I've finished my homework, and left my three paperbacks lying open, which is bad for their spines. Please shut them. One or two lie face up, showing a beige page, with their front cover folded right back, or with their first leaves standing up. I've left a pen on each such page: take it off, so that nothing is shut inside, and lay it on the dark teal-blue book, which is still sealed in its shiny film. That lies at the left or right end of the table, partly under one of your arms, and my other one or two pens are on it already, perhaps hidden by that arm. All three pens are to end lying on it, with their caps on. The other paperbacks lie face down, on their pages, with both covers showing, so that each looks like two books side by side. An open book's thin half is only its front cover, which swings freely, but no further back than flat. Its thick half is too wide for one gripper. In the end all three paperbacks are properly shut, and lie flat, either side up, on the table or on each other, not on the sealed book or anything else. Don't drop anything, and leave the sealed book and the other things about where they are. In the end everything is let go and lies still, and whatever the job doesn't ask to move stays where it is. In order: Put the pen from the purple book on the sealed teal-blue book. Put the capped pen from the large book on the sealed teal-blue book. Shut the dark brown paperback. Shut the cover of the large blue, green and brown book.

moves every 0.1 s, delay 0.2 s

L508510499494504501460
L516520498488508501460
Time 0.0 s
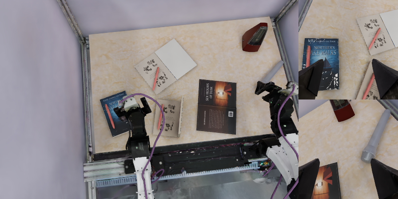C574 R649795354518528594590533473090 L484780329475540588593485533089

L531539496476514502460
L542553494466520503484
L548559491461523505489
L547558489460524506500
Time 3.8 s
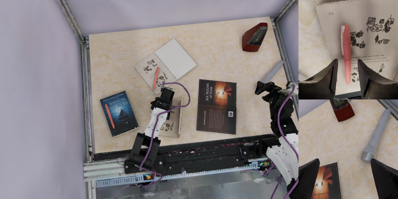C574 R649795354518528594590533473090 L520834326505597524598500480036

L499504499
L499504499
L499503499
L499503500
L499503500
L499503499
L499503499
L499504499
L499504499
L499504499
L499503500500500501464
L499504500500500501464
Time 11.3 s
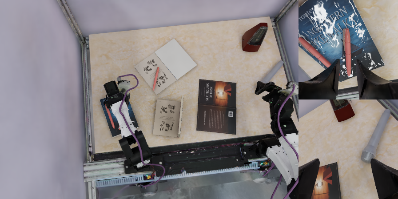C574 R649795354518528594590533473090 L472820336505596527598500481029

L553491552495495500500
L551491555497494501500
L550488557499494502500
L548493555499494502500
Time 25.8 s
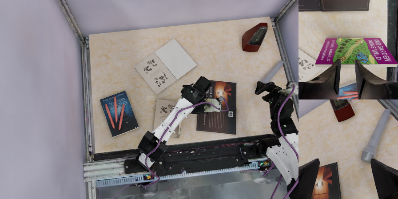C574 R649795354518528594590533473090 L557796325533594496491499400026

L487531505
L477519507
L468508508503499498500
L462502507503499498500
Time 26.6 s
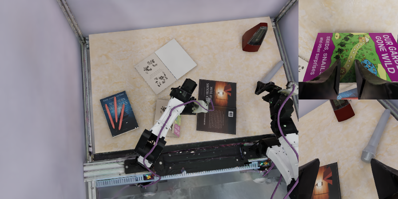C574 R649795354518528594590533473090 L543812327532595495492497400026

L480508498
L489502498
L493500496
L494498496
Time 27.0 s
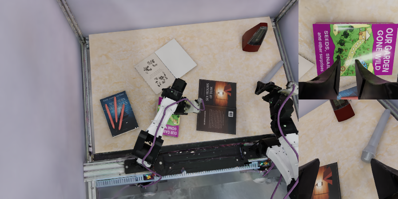C574 R649795354518528594590533473090 L537816327532595494491497400026

L494498495
L493498495
L493498495
L494498495
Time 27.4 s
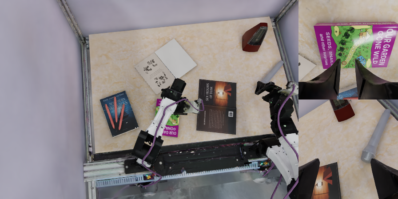C574 R649795354518528594590533473090 L537816327532594495489498401026

L497499496
L499501496
L499501498
hold
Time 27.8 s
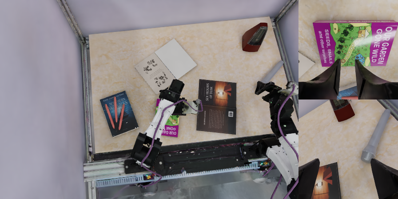C574 R649795354518528594590533473090 L536815327533594496490499400026

hold
R495506495496498501482 L507495500498492500540
R489512490491495502482 L514489501496485499540
R480523481483491504487 L530485502493472497534
R471529474477487506500 L544481505491462495508
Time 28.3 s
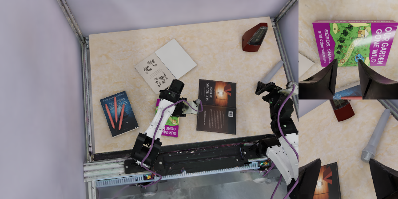C574 R649797353518531593590532472072 L536815326533594496495498400064

R465533468473484507500 L556487505488454494505
R463538464470483508500 L561495504485449494500
R463543462468483508500 L561501507486446493500
R463544460467483508500 L562503510487444493500
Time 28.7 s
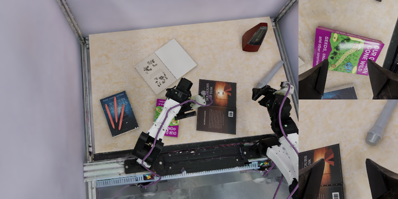C574 R640804346503550586592532478072 L548811326537593499528488405071

R462542459468483508500 L556510514489443494500
R462538460469483508500 L551516517490442494500
R463535461470484508500 L542528519491443494500
R464533462470484509500 L534539518492444494500
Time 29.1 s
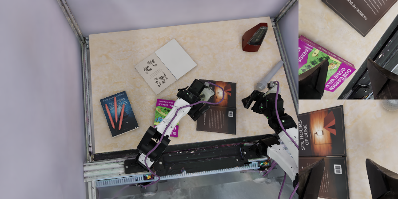C574 R632816337488572568593532482072 L560813324540592502563475427071

R468527466474486508500 L525544515492450496500
R471522470477488508500 L522542516494455496500
R478513478484491506500 L521528518499466496500
R483507484489493505500 L518519519502474496500
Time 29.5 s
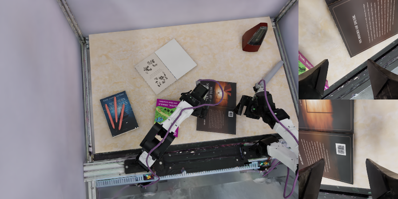C574 R623827327475587542593533486072 L567825324538592510588467467071

R490501490493496503500 L515510517504483498500
R493499494496497502500 L511506515504489499500
R495498495497498501500 L507506512504493500500
R497498495497499501500 L506506510503495501500
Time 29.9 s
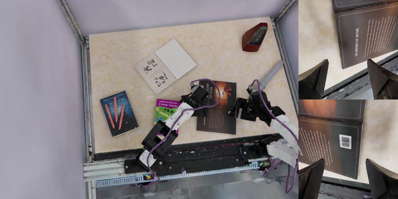C574 R618830323469590531593536488072 L570830326539591516592463489071

R497498496 L505506509503496501500
R497498496 L504506509503496502500
R498499496 L503505508503497502500
R499500496 L503502506503498501500
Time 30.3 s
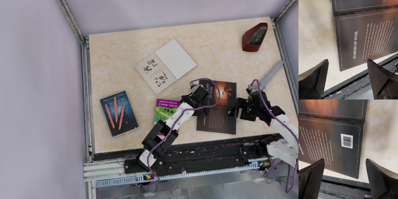C574 R618829323468590530592537488072 L571831327538591517593463492071

R500501497 L503499505
L502497504
L501498502
L501498501
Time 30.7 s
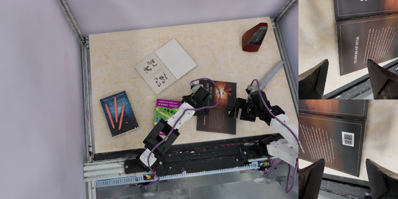C574 R618829322468590528592536488072 L571832328536591520593464493071

L501498500
L501498500
L501498500
L501498500
L501498500
L501498500
L501498500
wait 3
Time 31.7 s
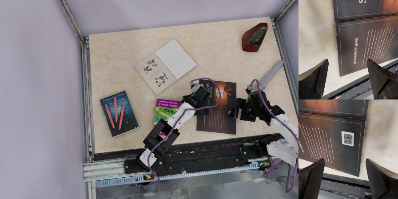C574 R618829321468590528592536488072 L571831328536591520593464493071

hold
R500499498 L504500498
R501500495 L509500497500502500500
R501507495 L508505497
R502514496 L505512498
R502518496 L500517499
R502519496 L499519500
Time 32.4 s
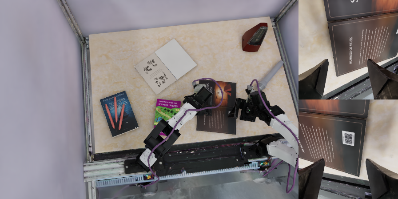C574 R617830321468590528592537488072 L574830328538590520593464490071

R501517498 L498519500
R501516499 L497519498
R501514499 L495520497
R501513498 L495519496
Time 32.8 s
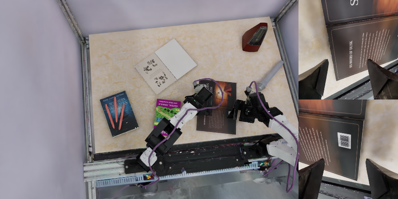C574 R618834321468590528592537488072 L575833329538590521592463490071

R501511498 L495517497
R502510497 L495515497
R502508497 L495514496
R502508496 L494513496
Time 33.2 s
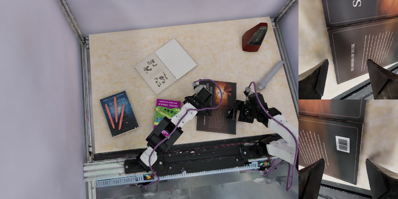C574 R617836321468590529592537488072 L575835329538590521592463490071

R502507496 L494512495
R502507495 L494512495
R503507495 L493512495
R503507495 L494510496
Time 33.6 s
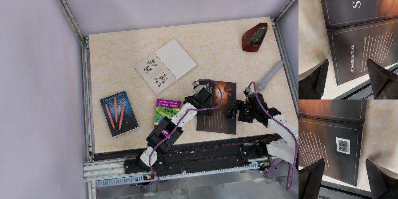C574 R617836321467590530592537489072 L575836329539590521592463490071

R503507495 L496506498
R503507494 L497505499
R503507494 L497505499
R503507495 L497505499
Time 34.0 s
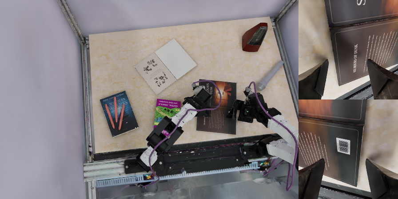C574 R617836322467590530592538488071 L574837328538590520593464490071

R503507495 L497505499
R503507494 L497505498
R503507494 L497505498
R503507494 L497505498
R503507494 L497505499
R503507494 L497505499
R503507494 L497505499
R500502495 L500501498
R498498495 L503498498
R494498495 L506498498
R492498497 L510498497
R492498500 L513498497
R492498502 L515498498
R491498504 L514498499
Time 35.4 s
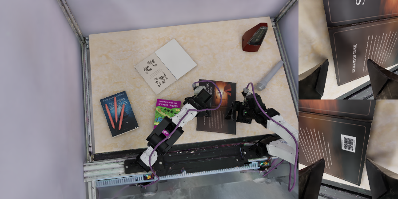C574 R614836320466590528592538490071 L576837327538590520593463490071

R489497504 L514498499
R489497504 L513498500
R490496504 L513497499
R490496504501501504500 L512497499
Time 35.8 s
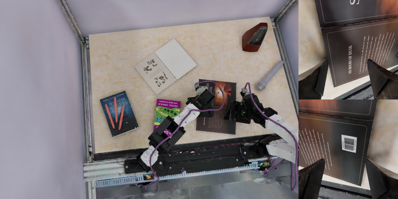C574 R614836320471591528594533489072 L577837327535592520594466491071

R490496504501501504500 L513497499
R490496503501501504500 L513497499
R490496503501500504500 L513497499
R490496503500500505500 L512497499499500497500
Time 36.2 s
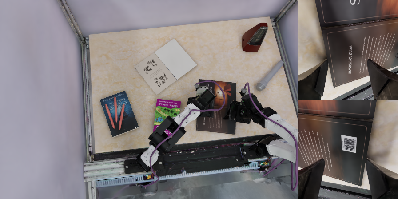C574 R614836320472592529594532488072 L577837327534592521594467491071

R490496503500500505500 L512497499500500496500
R490496503500500505500 L512496499500500496500
R490496503500500505500 L512497499500501496500
R490496503500500505500 L512497499500501496500
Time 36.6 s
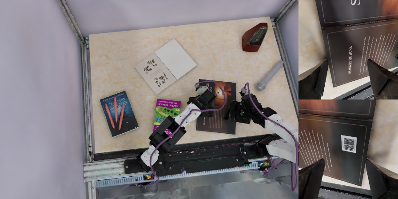C574 R614836320472592529594532488072 L577838327533592521594468492071

R490496503500500505500 L512497499500501496500
R490496503500500505500 L512497499500501496500
R489496505502499508500 L514496500500502493500
R488497508503499511500 L517496501501503489500
R486495508503498512500 L520494501501503488500
R483493508503498513500 L523492501501503486500
R485490505503498510500 L522488500501503487500
R487487503503498509500 L521484500502503488500
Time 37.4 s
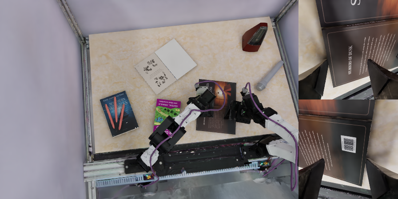C574 R614836320470591528593535486072 L577837327534592521594467492072

R489478499504499507500 L519474498503503489500
R491469496504499506500 L517464496505502489500
R492455492506500504500 L515449491507502490500
R494444491508502503500 L512434487510501490500
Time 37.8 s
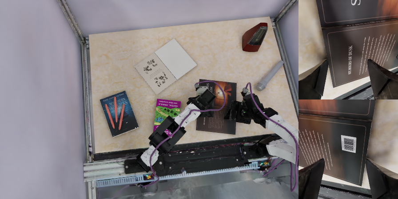C574 R614835319469591529593535487072 L577837327534592521594467491072

R492432493512503503500 L510419485512500490500
R490425493514504505500 L510413483513500490500
R488431491513505506500 L511422480511500489500
R486440491511505508500 L514431479509500489500
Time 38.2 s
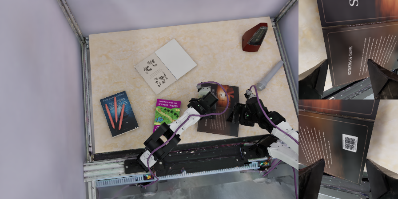C574 R614820314470589536593535492072 L577823323536589528593466487072

R486454489507506509500 L516442479507500488500
R485462489505507510500 L517449480505499487500
R485465489505508511500 L517453480504499486500
R483465488505508512500 L517455479504499486500
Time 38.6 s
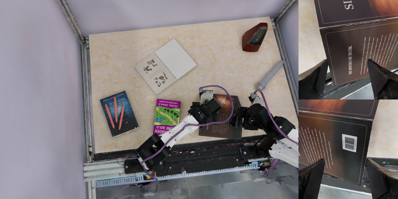C574 R613810308472587541594534494072 L576813315535588532594468485072

R482464488505508513500 L516456478504499486500
R481464488505509513500 L515459477503499486500
R480464489505509514500 L515461478503499486500
R479464490504509515500 L515463479502499486500
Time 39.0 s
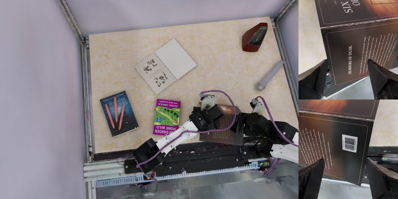C574 R612807300473587541595532494072 L576808308535588533593468485072

R478464492504509516500 L515464480502499487500
R477464493504508516500 L515465481502499487500
R476464495504507516500 L515465484502499487500
R475464496504506516500 L516464487502499486500
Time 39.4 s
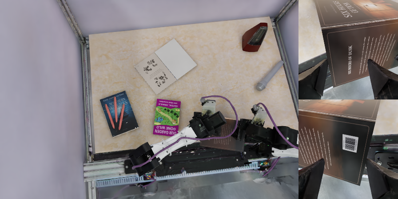C574 R612803293472587541594533495072 L575804301536587533593468484072

R474466500504505516500 L518462492503500485500
R473467502504504515500 L521460495504500484500
R472471507504502516500 L524462502504501483500
R470474511504499516500 L527463507505502482500
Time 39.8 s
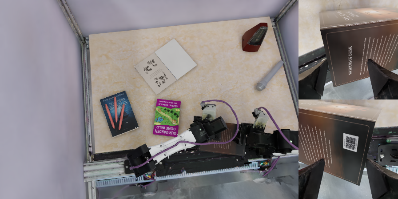C574 R611800288470587540594534497072 L574803297535588532594469484072

R469479520505496517500 L529467516505503481500
R467482526506492518500 L531471524505504481500
R468486539508490518500 L533477537506505481500
R469488548510488518500 L537482545505506481500
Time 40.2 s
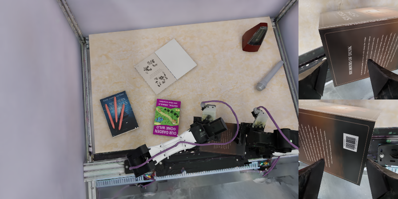C574 R610799290470587540594533498072 L574803298534588532594469484072

R473488560511489517500 L538486554505507482500
R475489567513489516500 L538487558506507483500
R477491570512490515500 L538486561506507483500
R479496570512490513500 L537486560506508483500
